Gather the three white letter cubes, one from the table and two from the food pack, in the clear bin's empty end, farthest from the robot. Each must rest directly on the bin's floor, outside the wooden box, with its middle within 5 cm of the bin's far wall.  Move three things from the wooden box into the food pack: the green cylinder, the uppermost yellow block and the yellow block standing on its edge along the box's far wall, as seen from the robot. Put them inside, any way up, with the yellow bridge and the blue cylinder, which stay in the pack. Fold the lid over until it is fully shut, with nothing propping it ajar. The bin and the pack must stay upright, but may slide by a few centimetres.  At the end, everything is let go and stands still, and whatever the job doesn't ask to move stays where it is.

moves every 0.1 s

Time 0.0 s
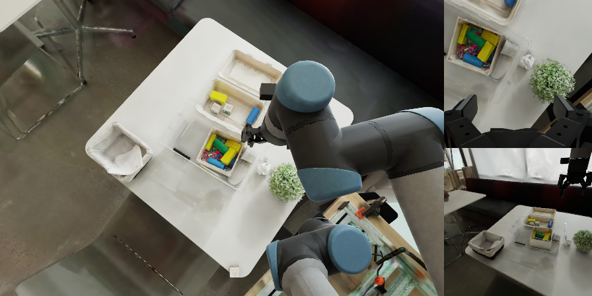C575 R530658294500600498600500493085

R498505491500500500460
R496510481500500500460
R491521461500499500460
R487531443
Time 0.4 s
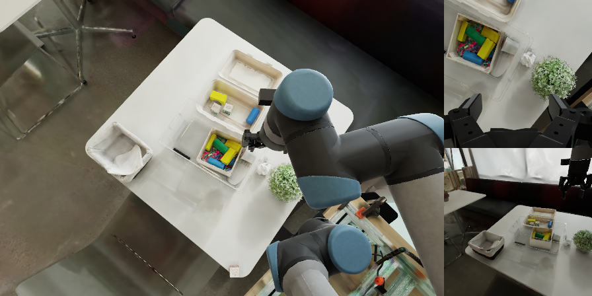C575 R529659291500600498600500493075

R484541426500498500468
R481547414500498500482
R480552407500497500500
R479554403
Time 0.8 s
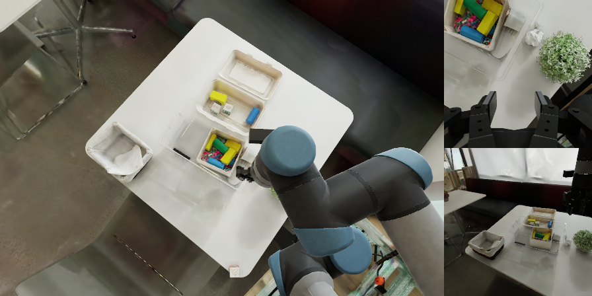C575 R524669271500600499600500495043

R479555401500497499500
R480555399
R480556399500497499500
R481556399
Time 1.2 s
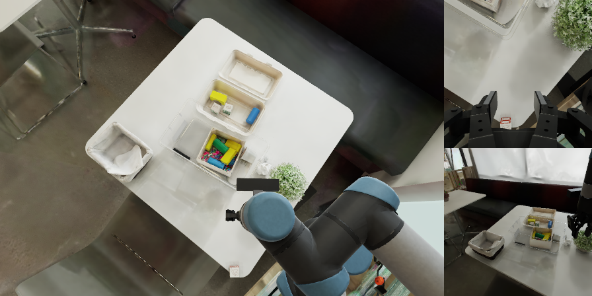C575 R518682248501600499600499497042

R482558400
R482560401500498500500
R484563406500498500500
R485567410500497499500
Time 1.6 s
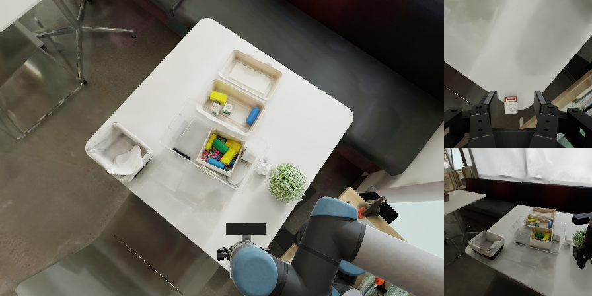C575 R512696225500600500600500498042

R489566425
R492565438
R496556456500498499500
R499547471
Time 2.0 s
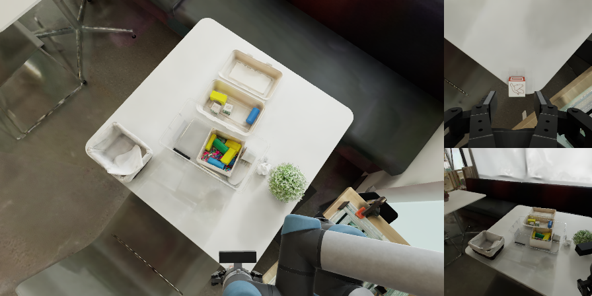C575 R509710209501600500600499500042

R502533483
R503522491
R504513495
R504508497
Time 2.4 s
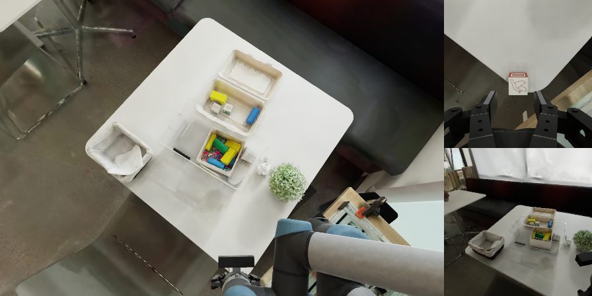C575 R509716207500600500600500501042

R503505498
R503504498
R503503499
R502502499
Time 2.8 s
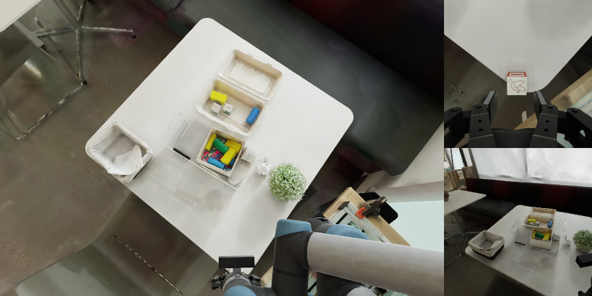C575 R509717206501600500600499501042

hold
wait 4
R500510501
R500522502501499501500
R500532502
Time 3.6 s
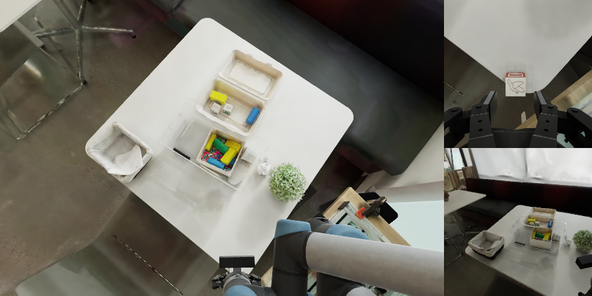C575 R510718206501600500600499501042

R500538502
R500535501
R500530501
R500521500
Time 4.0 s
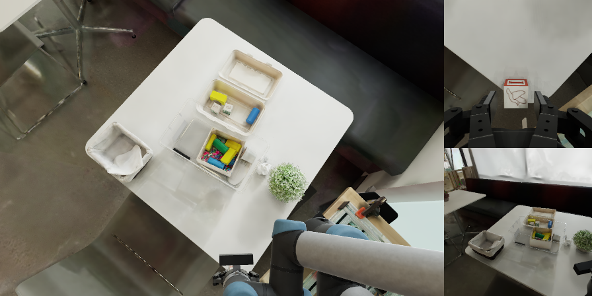C575 R509728206500600500600500502042

R501513500
R501507500
R501504500
hold
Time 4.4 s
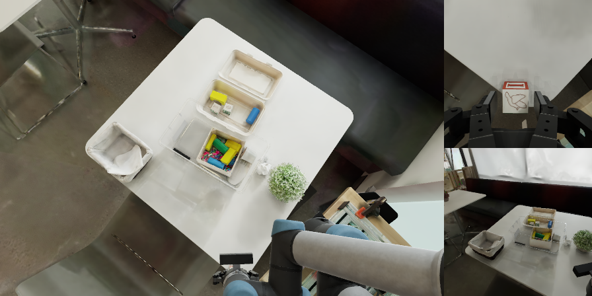C575 R510730206500600500600500502042

hold
hold
hold
hold
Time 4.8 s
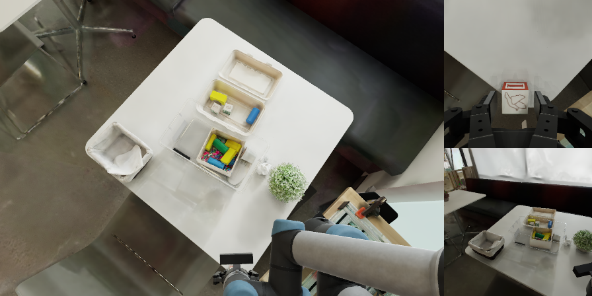C575 R510730206500600500600500502042

hold
R499499500500500500460
R499499500500500500460
R499499500500500500460
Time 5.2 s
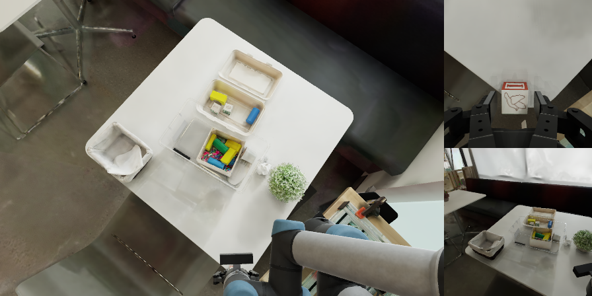C575 R510730206501600500600499502037

R499498500
R499498500500500500468
R499498500500500500472
R499492500499499500472
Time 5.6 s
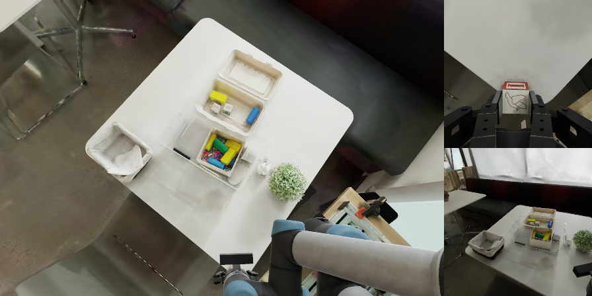C575 R510730206501600500600499502028

R499487501499498501472
R498475502499495501490
R498465504499493502490
R495447511498489503490
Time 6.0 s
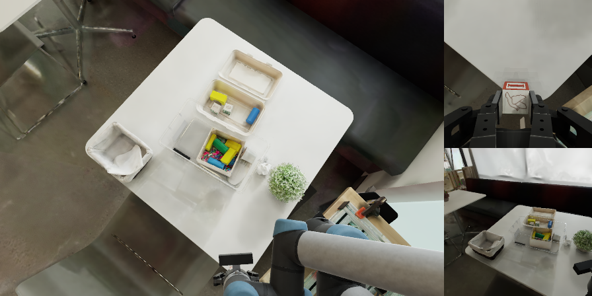C575 R510726206500600500600500505028

R493433518497485504490
R488428533497481505490
R484427545497479505490
R479436562497478506490
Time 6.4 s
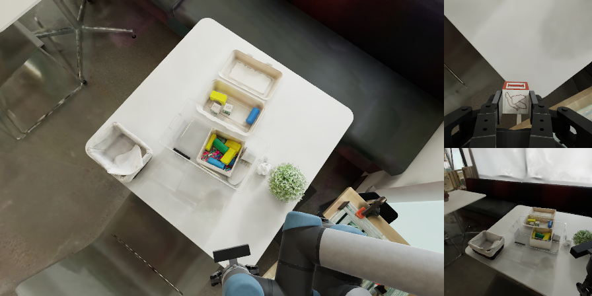C575 R507709213497600497598504520028

R474446575497477506490
R470461587496478506490
R468474595497478505490
R466485600497479505490
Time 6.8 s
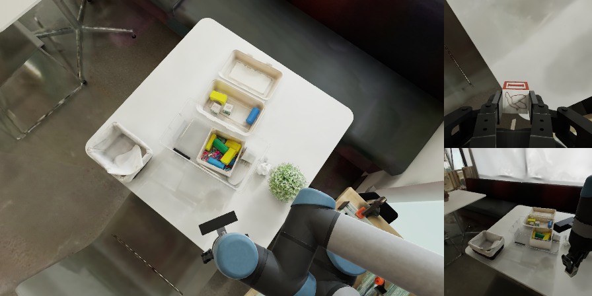C575 R500698232493600493592509538028

R465492603497480505490
R465497604497481505490
R464499605497481505490
R464501605497481505490
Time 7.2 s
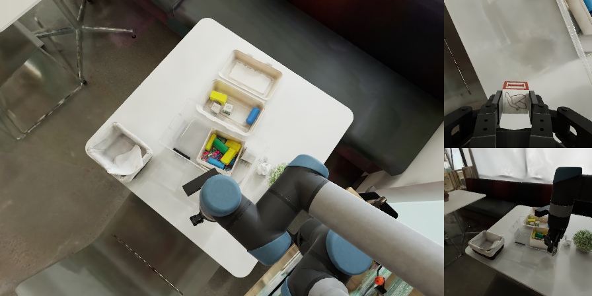C575 R491696257491599490584513553028

R464501606497481505490
R464502606497481505490
R464502606497482504490
R464502606497484504490
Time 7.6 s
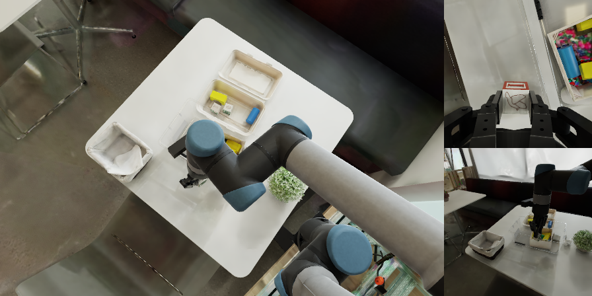C575 R483696281489598486574518565028

R465503605497486503490
R466504601497486503490
R468505596498487503490
R472506584498487504490
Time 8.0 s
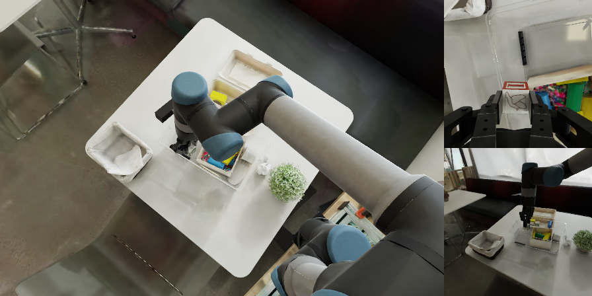C575 R474696305488598482565521573028

R475506573498487504490
R482507554498487504490
R487507539497487503490
R492506525498490502490
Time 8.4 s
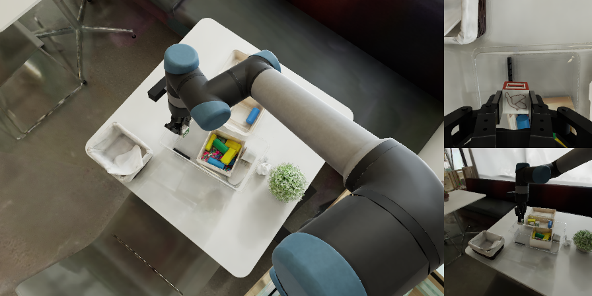C575 R469697320488597480555524580028

R496505515498493501490
R499504508499497501490
R500504505
R501503503
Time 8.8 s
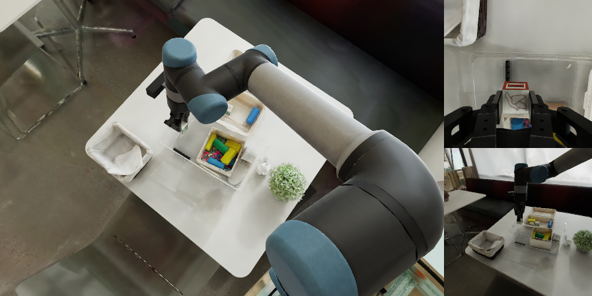C575 R468697322488597478552525582028

R501503503
R501503502
R501502502
hold
